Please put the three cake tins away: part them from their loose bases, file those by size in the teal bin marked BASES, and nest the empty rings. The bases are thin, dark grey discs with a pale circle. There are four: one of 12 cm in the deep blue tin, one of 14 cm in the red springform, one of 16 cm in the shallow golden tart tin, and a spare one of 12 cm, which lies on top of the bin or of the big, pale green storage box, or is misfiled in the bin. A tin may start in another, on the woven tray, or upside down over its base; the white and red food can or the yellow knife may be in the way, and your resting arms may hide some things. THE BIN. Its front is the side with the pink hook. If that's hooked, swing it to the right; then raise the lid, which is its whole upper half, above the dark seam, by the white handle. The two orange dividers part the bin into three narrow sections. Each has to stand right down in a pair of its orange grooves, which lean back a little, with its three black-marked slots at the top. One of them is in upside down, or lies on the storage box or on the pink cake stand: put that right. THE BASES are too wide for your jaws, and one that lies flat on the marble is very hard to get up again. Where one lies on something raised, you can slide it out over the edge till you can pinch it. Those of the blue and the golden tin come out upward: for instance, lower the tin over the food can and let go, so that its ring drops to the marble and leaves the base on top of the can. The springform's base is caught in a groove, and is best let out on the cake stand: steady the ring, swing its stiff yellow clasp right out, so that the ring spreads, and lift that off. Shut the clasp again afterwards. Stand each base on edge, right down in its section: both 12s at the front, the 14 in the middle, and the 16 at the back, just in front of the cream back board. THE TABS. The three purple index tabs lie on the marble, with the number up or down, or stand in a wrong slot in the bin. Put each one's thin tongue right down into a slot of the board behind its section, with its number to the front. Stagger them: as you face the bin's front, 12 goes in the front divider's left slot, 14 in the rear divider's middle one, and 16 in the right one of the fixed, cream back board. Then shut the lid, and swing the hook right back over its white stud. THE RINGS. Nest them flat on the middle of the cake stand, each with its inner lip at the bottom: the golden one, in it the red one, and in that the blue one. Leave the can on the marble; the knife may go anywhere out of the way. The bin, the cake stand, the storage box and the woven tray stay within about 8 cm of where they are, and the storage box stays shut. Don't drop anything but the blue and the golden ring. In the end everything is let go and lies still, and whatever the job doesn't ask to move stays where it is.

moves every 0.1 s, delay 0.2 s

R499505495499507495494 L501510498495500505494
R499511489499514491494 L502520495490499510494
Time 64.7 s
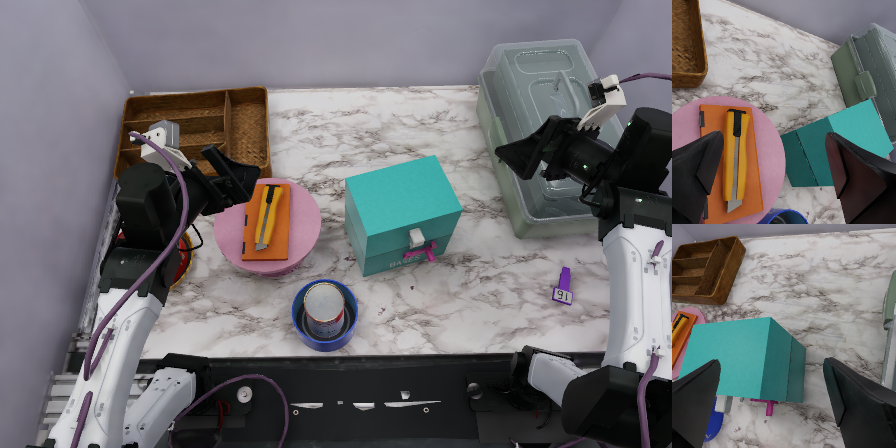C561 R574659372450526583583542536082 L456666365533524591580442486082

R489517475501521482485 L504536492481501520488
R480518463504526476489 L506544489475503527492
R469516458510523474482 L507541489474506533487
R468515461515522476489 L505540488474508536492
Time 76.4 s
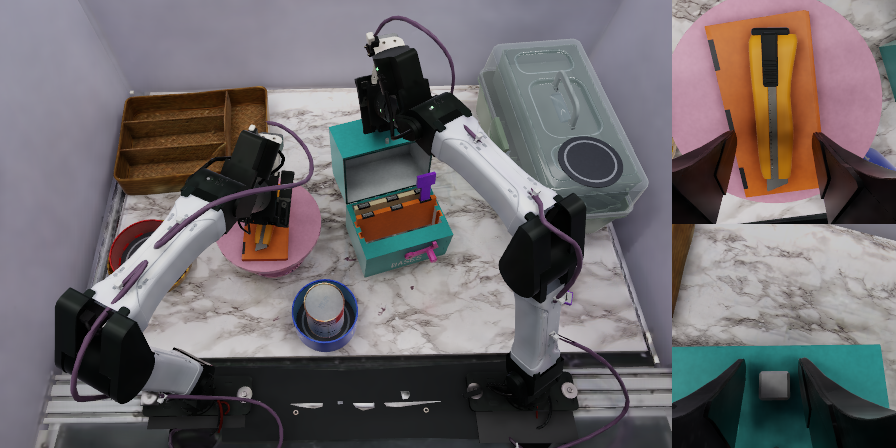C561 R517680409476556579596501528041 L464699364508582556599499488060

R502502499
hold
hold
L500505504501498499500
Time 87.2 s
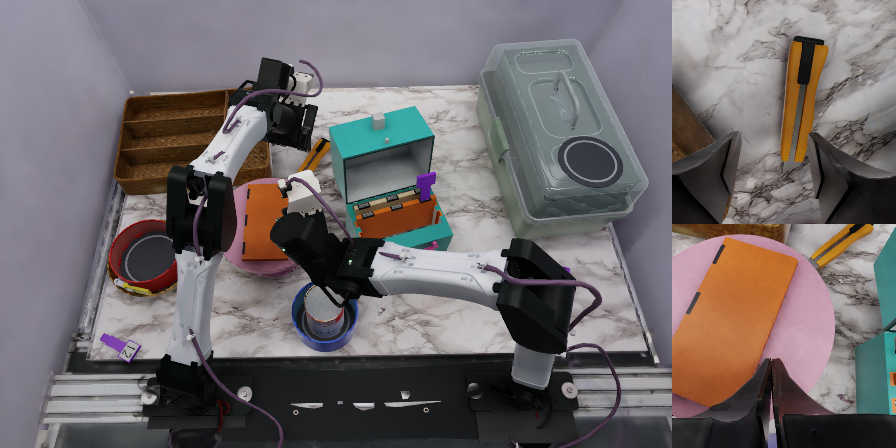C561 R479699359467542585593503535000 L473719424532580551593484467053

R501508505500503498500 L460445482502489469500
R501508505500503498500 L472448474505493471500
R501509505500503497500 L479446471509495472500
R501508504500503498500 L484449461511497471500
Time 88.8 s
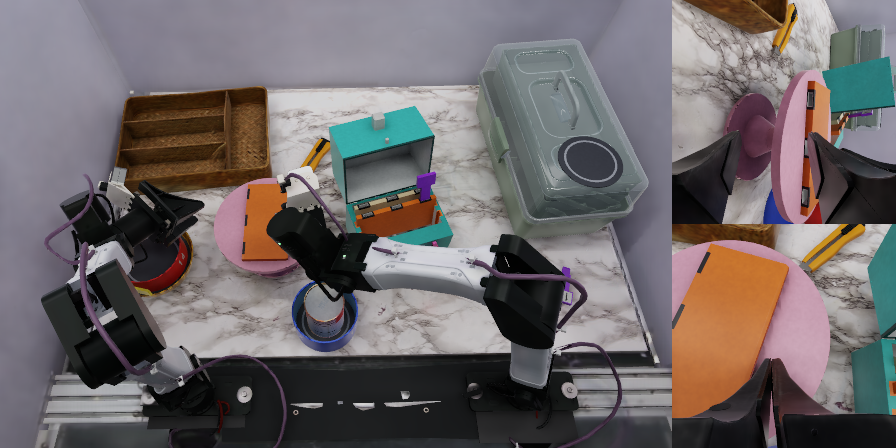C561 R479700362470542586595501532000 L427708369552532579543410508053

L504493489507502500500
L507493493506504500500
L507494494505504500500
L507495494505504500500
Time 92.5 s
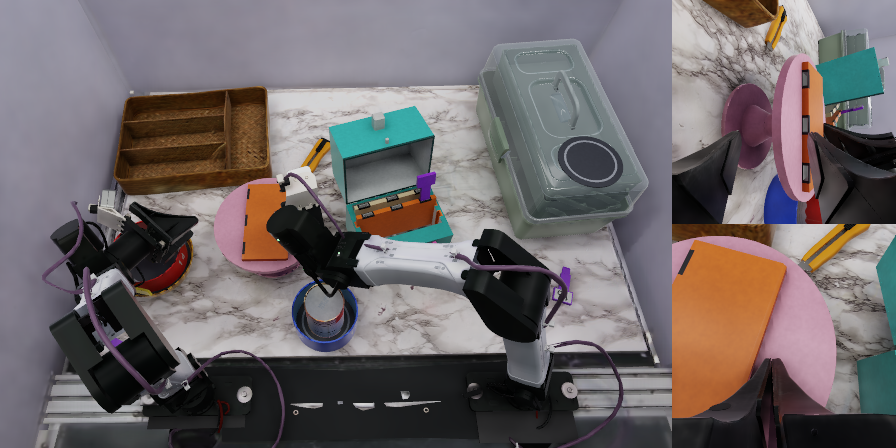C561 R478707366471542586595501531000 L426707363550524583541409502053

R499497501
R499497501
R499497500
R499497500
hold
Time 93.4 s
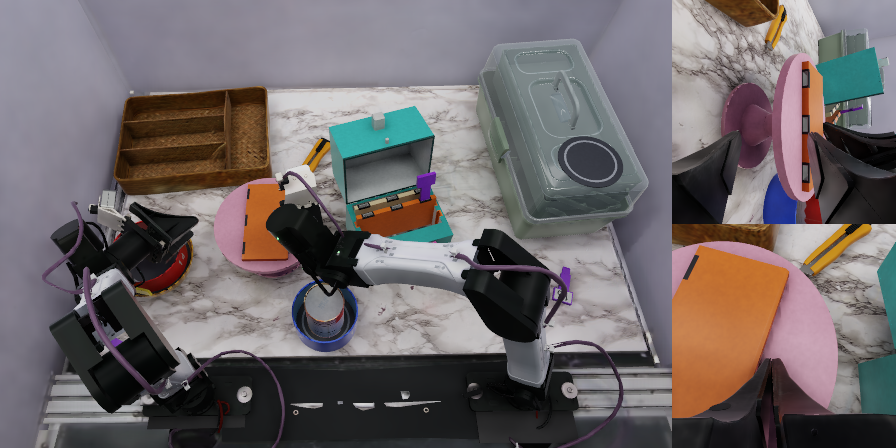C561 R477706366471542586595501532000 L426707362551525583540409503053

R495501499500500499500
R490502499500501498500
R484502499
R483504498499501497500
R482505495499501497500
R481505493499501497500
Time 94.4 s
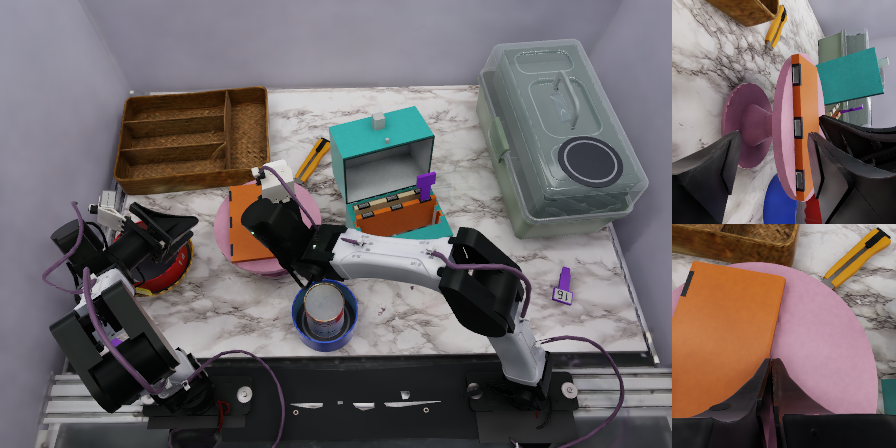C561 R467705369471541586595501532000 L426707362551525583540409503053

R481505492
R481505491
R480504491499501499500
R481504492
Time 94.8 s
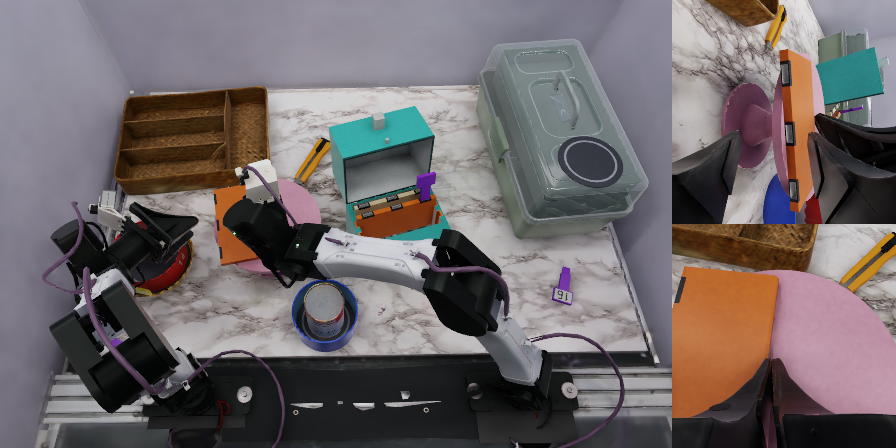C561 R460705369471541586595501532000 L426707362551525583540409503053

R488506492
R496507492
R502507493
R503506493
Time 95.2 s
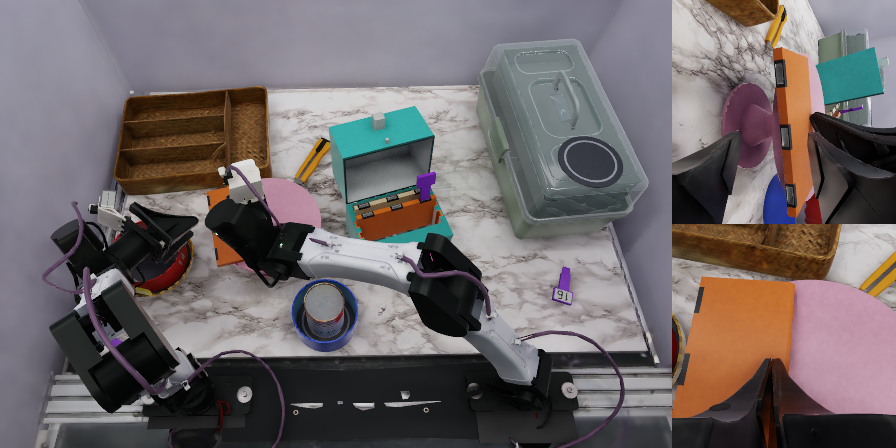C561 R453704369470541586595502532000 L426707362551525583540409503053

R503506493
R503506493
R503506494
R502506495
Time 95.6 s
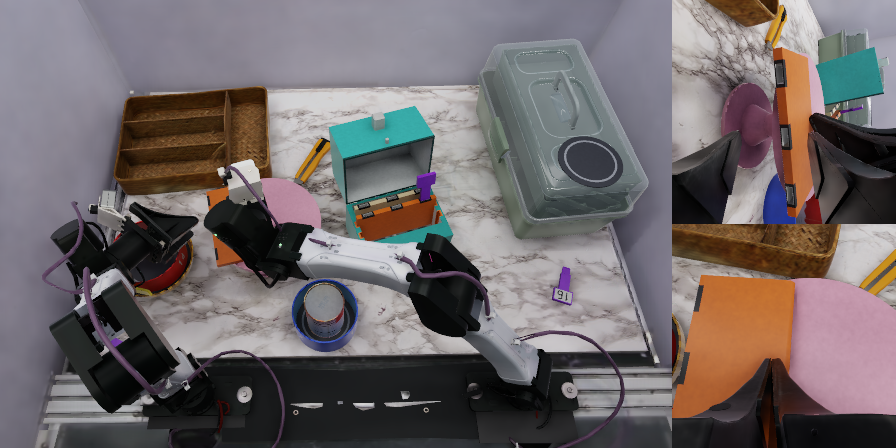C561 R454704368470541586595502532000 L426707362551525583540409503053

R502506496
R502506497
R501506498
R501506498
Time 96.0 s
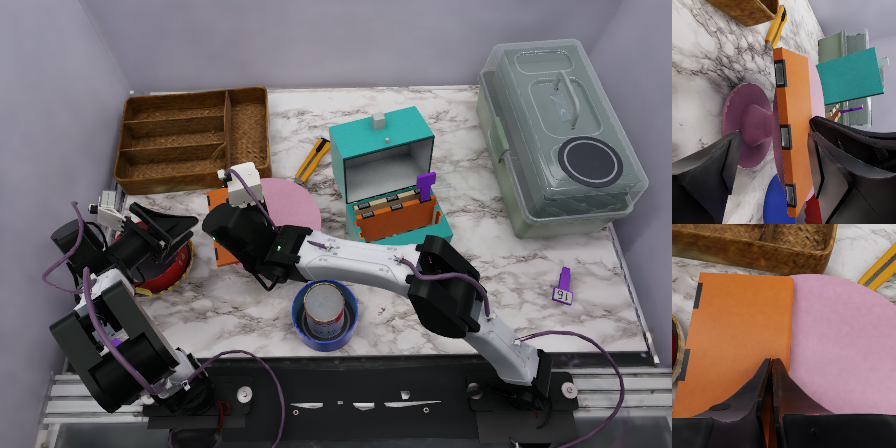C561 R454704367472541587595502530000 L426707362551525583540409503053

R501505498
R501505498
R501505498
R501505498
R501505499
R501505498
R501505498
R501505499
R501504499
R500504499
R500504499
R500503499
R500503499
R500503499
R500503499
R500503499
R501503499
R501503499
R501503500
R504500501500499500500
R508497501500498500500
R513497502
R517496503500497499500
R520496505500497498500
R522496508
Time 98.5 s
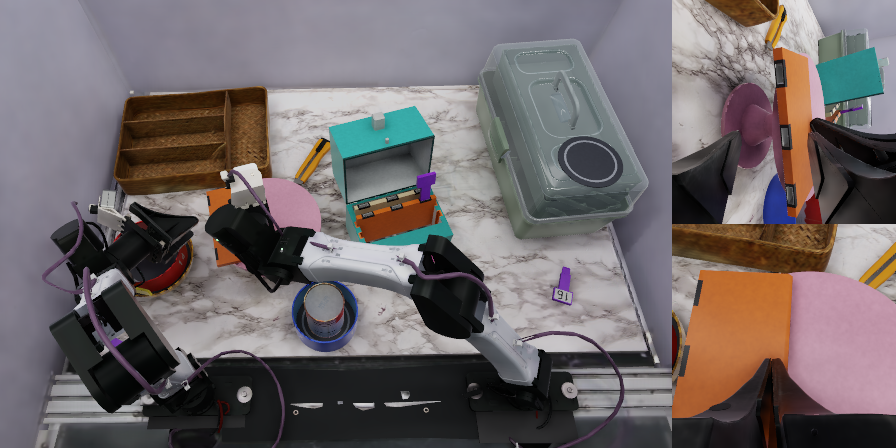C561 R455704367470541586595503531000 L426707362551525583540409503053

R518498508
R515500510
R512502511
R512505511
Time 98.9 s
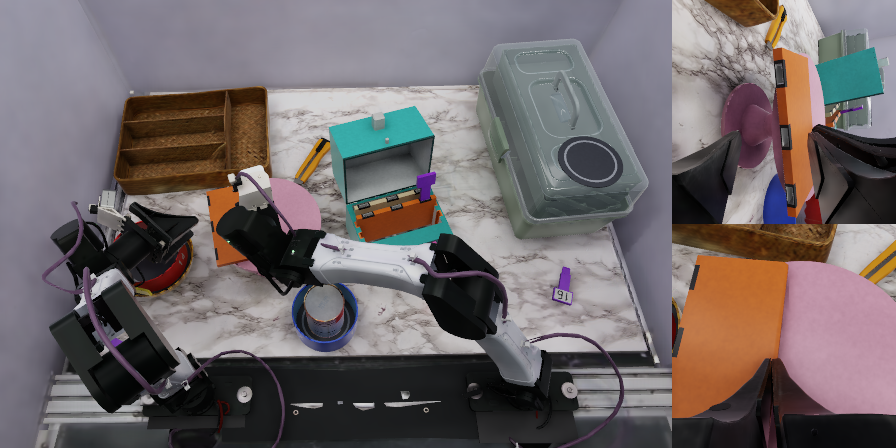C561 R457704365467542585594503535000 L426707363551525583540409503053

R512508511501502497500
R513511511500502497500
R513510511500502496500
R513510511500502496500
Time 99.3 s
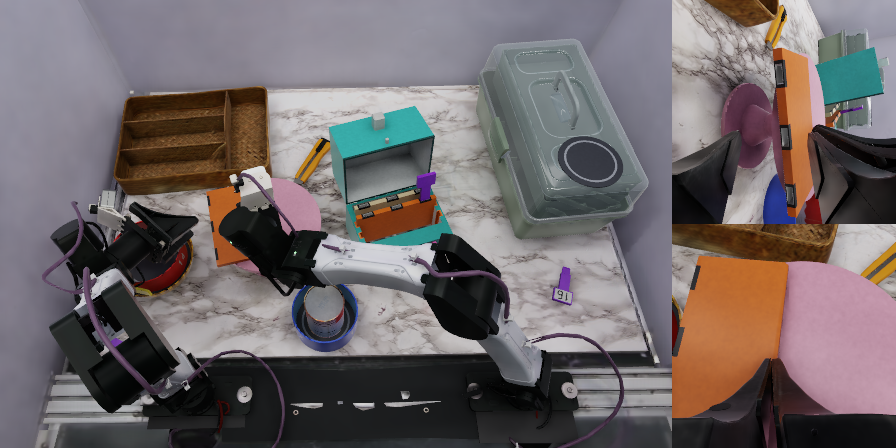C561 R457704365466541585593504536000 L426707363551525583540409503053

R513510512500502496500
R513510512500502496500
R513510511500502496500
R513510512500503496500
R513510512500503496500
R513510512500503496500
R513510512500502496500
R513510511500502496500
R513510511500502496500
R513510512500503496500
R513510512500503496500
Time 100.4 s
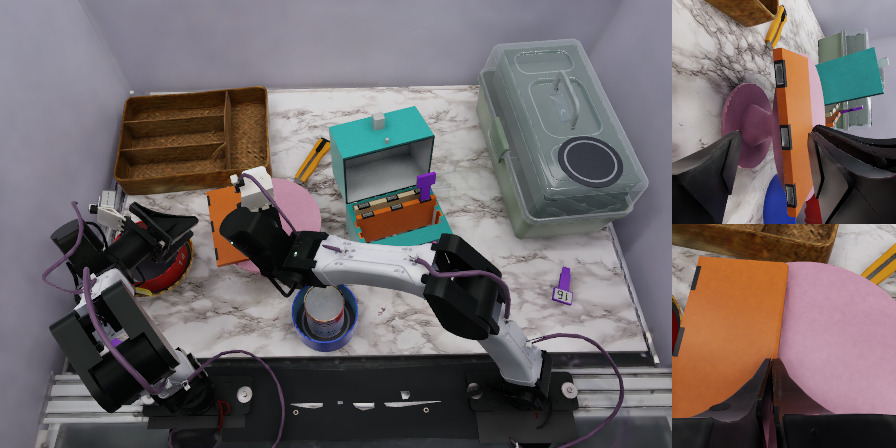C561 R457704365466540585593505536000 L426707363551525583540409503053

R513510512500503495500
R513510511500502496500
R515507513500503495500
R518503514499503494500
R519497514499503494500
R519492514499503494500
R519487514500503495500
R518481515501504496500
R517481515502504497500
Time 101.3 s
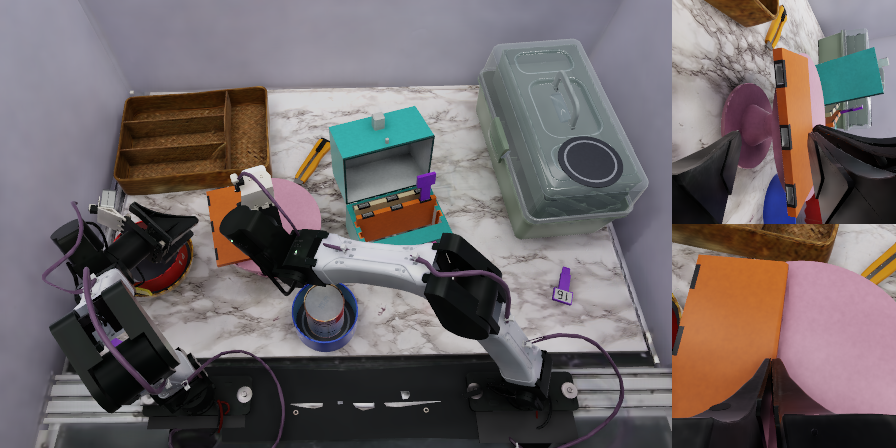C561 R458704365466542584593504536000 L426707363551525583540409503053

R516481515502504498500
R509481515504503502500
R503478516505503507500
R503482516505503507500
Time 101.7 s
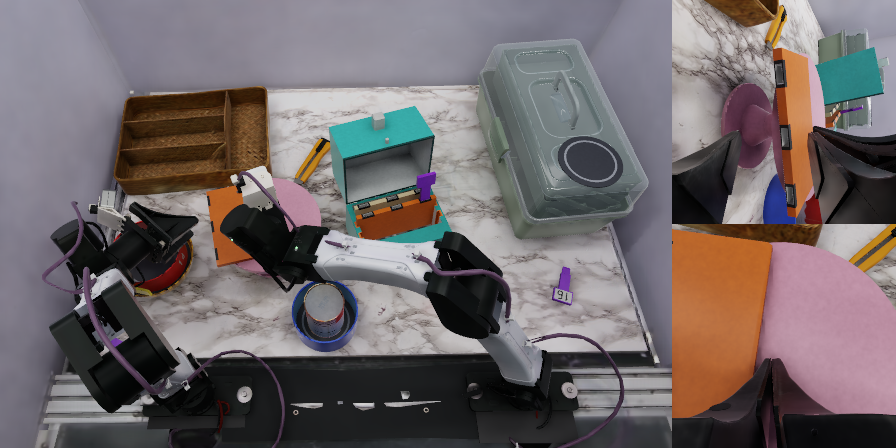C561 R461707364470548583593497536000 L426707363551525583540409503053

R503486516505504507500
R503489516505504507500
R503493516505503506500
R503497516505503505500
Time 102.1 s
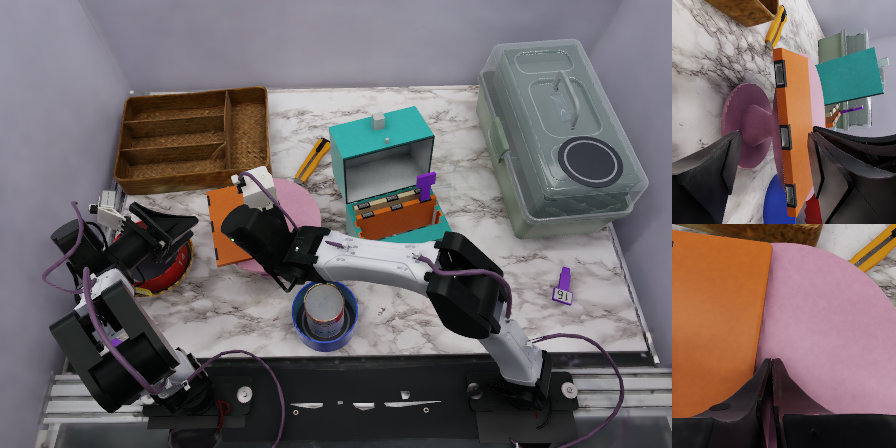C561 R461707364469547583593498536000 L426707363551525583540409503053

R504501515504503504500
R504501514503503503500
R505501514503503503500
R505501513502503502500
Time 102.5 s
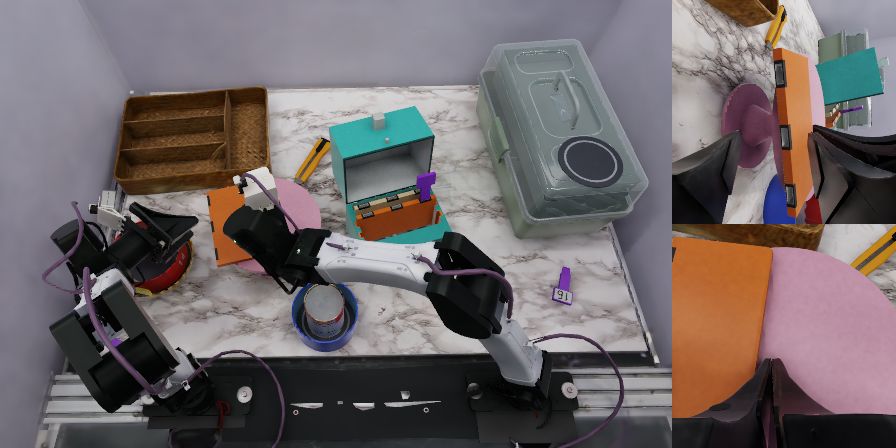C561 R461707365468545584593499536000 L426707363551525583540409503053

R505501513502503502500
R506501513502503501500
R506501513502503502500
R505501512502503501500
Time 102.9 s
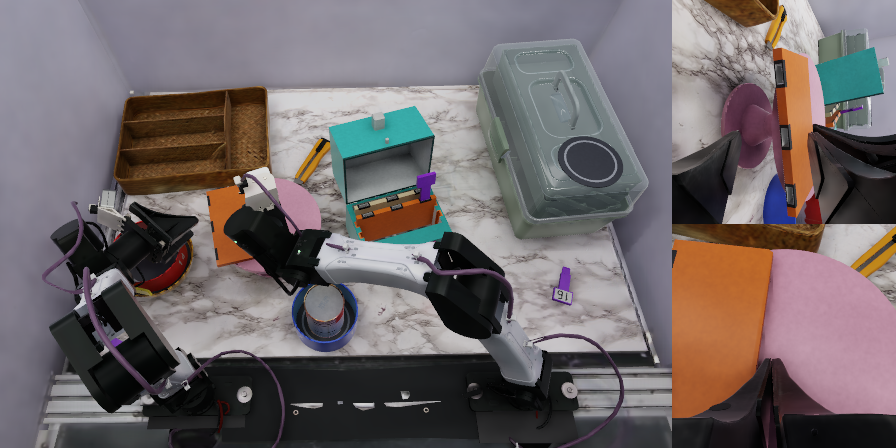C561 R461707365468544584593500536000 L426707363551525583540409503053

R506501511
R506501510
R506501510
R506501509
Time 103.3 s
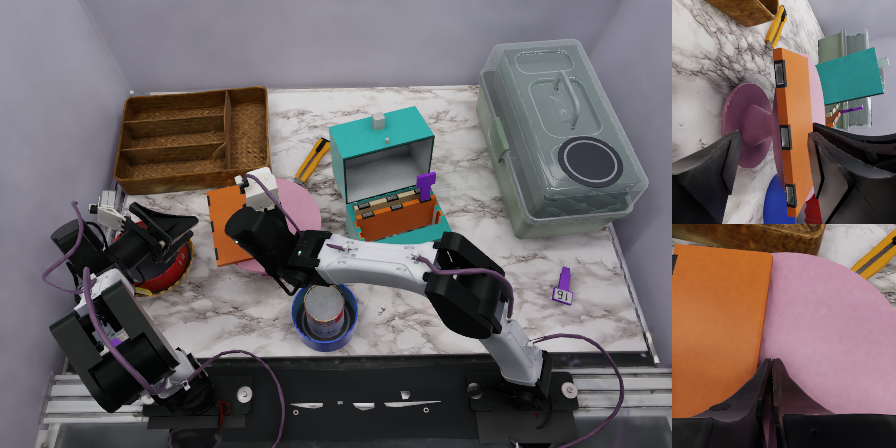C561 R461707365468542585594501535000 L426707363551525583540409503053

R505501509
R505501507
R504501505
R502501502
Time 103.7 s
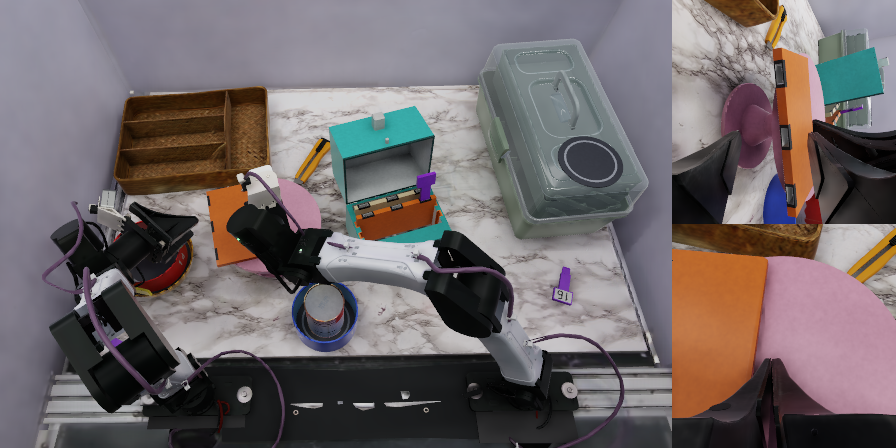C561 R461707367469542585594501534000 L426707363551525583540409503053

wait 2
R498501499
R495501499
R490501498
R486501497
R483500494
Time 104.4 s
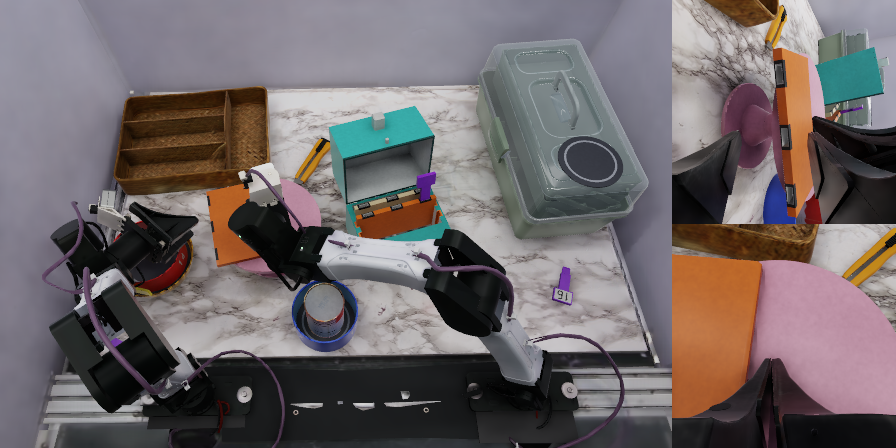C561 R462707368469542586594501533000 L426707363551525583540409503053

R482501491
R480500489
R478500487
R482499487
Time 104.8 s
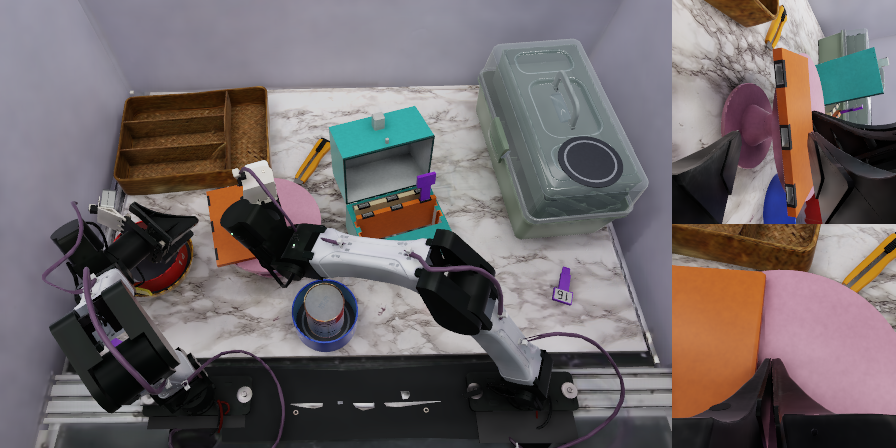C561 R460707370472541587595499531000 L426707363551525583540409503053

R485500485498498502500
R487500484498497503500
R487500484498497503500
R487500485498497503500
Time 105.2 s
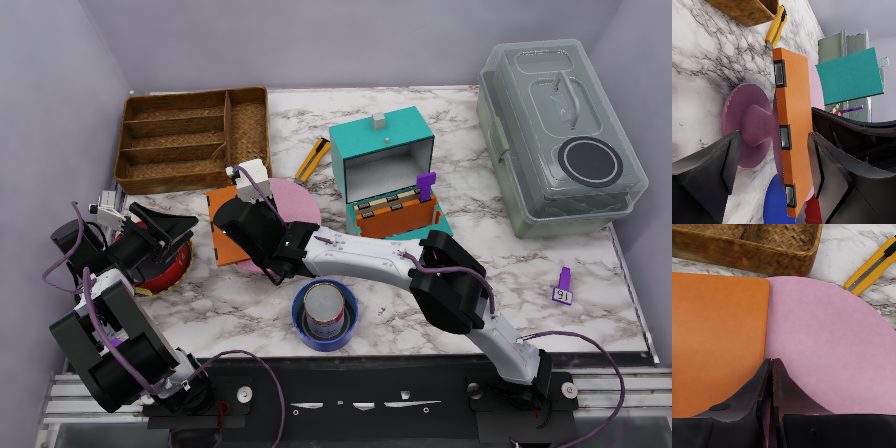C561 R458707371473541587595498530000 L426707363551525583540409503053

R487500484498497503500
R487500485498497502500
R488499486499497502500
R489499487499497502500
R491499489499496502500
R493499493499497502500
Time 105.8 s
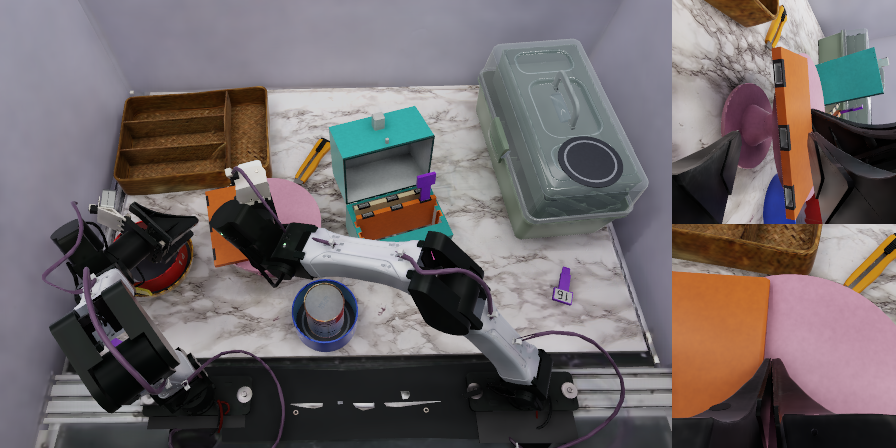C561 R457707370474541588596498529000 L426707363551525583540409503053

R496499498
R498499500
R498499500
R498499500
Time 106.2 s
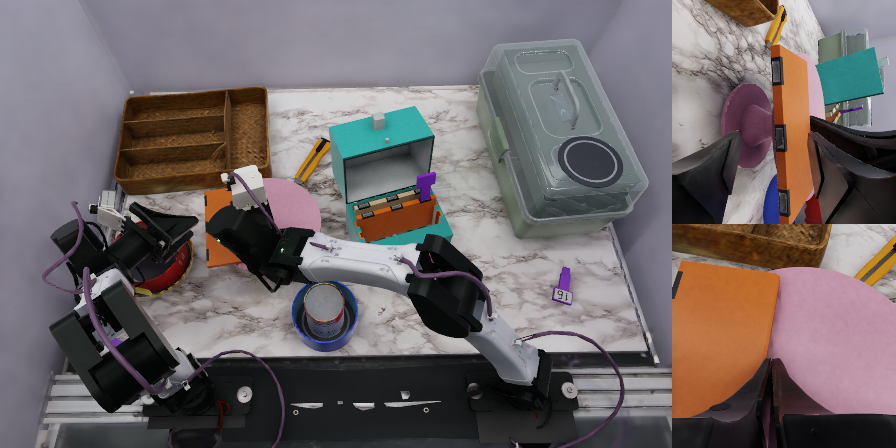C561 R456707368473541587595499530000 L426707363551525583540409503053

R498499500
R498499500
R498499500
R498499500
R498499500
R498499499
R498499500
R494500496499498501500
R489500493498497501500
R487500493499497501500
R485499494
R490499497
R495499500
R500499502
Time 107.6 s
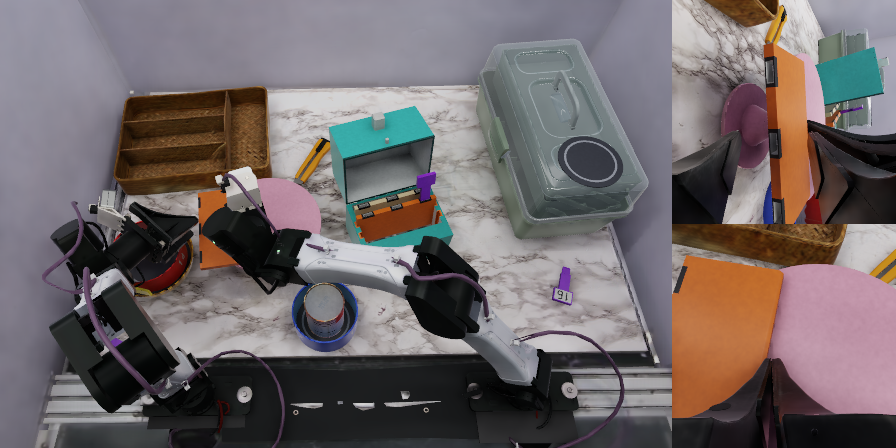C561 R452707366469542585594501534000 L426707363551525583540409503053

R501499503
R502499503
R501499503
R502499503
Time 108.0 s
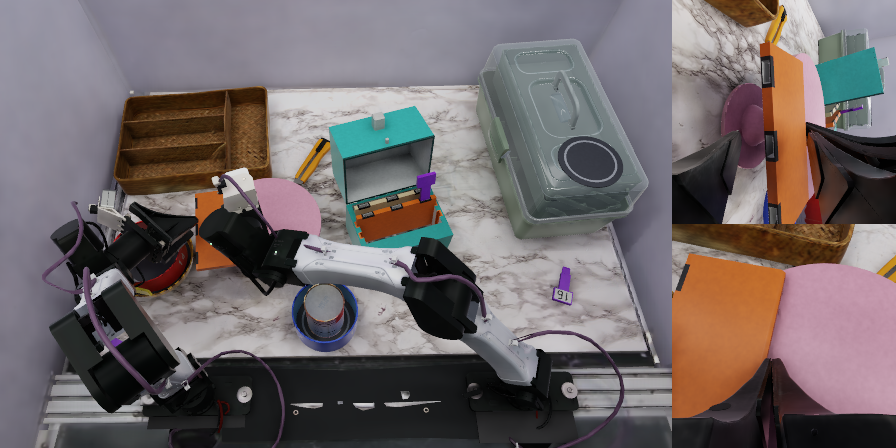C561 R451707365468543585594501535000 L426707363551525583540409503053

R502499503
R502499503
R502499503
R502499503
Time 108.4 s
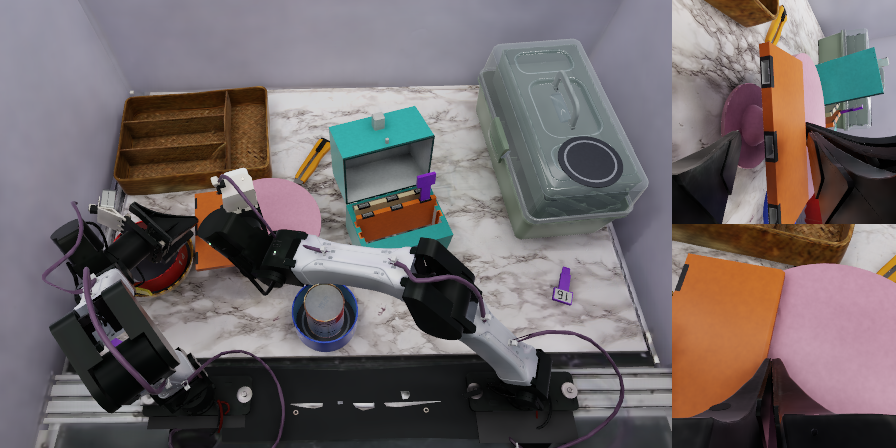C561 R451707365469543585594501534000 L426707363551525583540409503053

R502499503
R502499502
R501500502 L501500502501497500508
R501500502 L503500504501494500508
R501500502 L506502503501492500508
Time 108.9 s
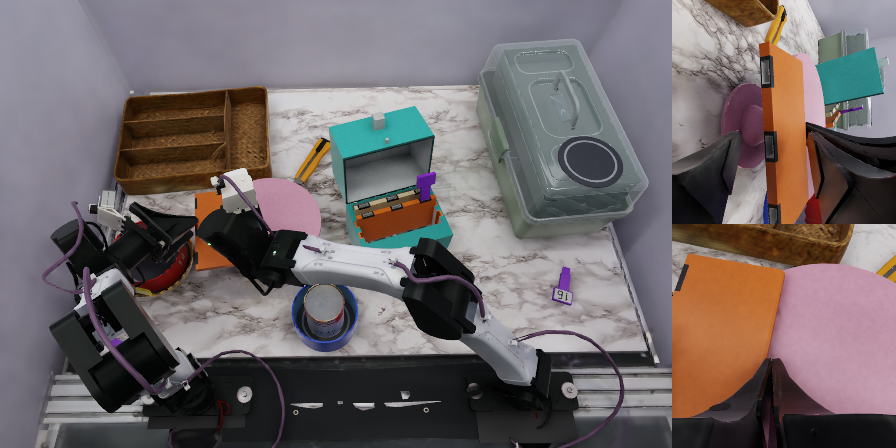C561 R451707365469542585594501534000 L426707363550525583540409502054

L510505501500491499500
L511504501500491499500
L509503502500490499500
L510504500499491499500
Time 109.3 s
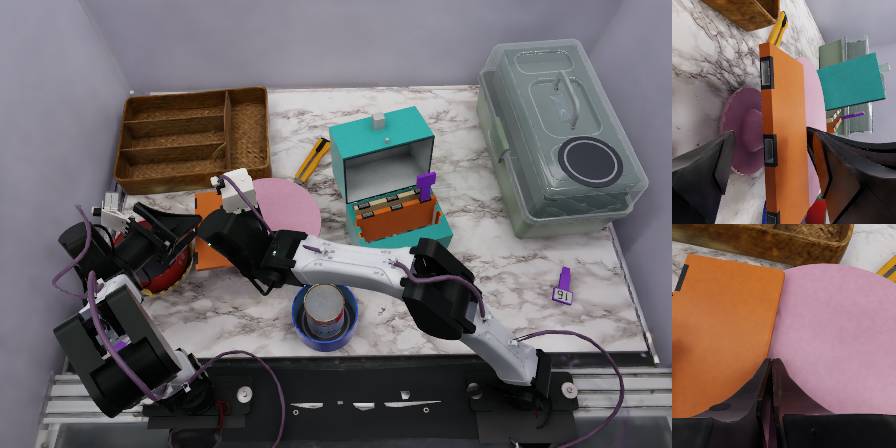C561 R451707365469542585594501534000 L428708363547524585540409503062

L512506498499493499500
L508504498499494499500
L504503499500495499500
L500502500500496499500
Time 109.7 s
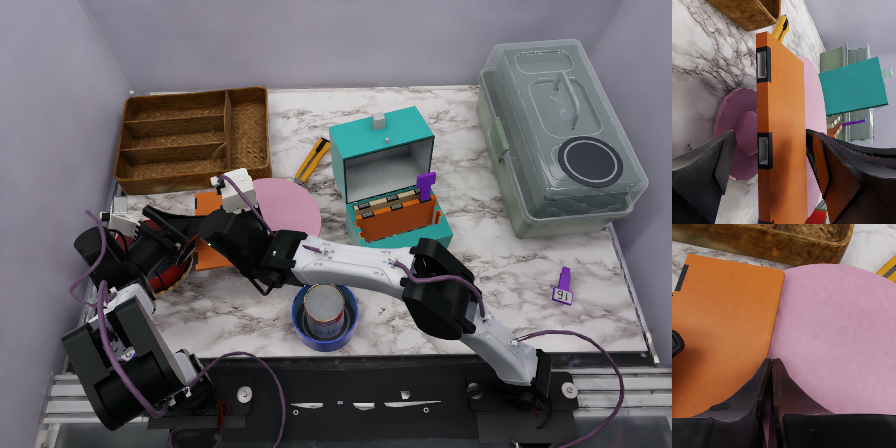C561 R451707365469542585594501534000 L432709363543524587540408506062

L500502499500496499500
L501502499499497499500
L501503498499497499500
L502503498
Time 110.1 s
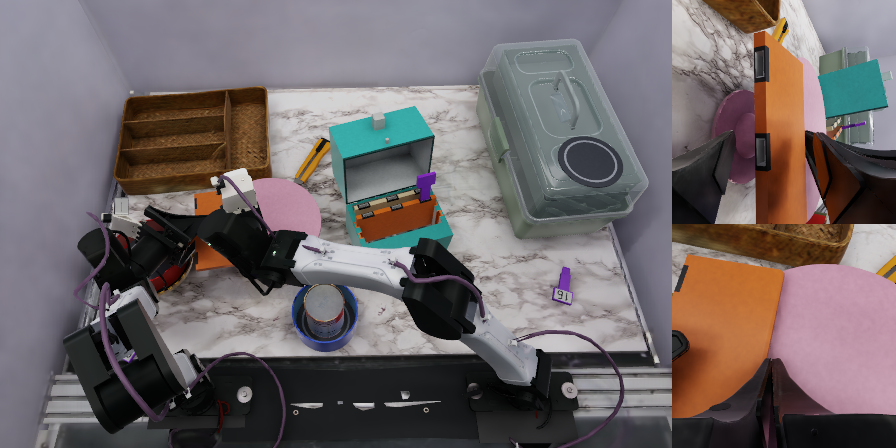C561 R451707365469542585594501534000 L432709363542523588540408506062

L501501499
hold
hold
hold
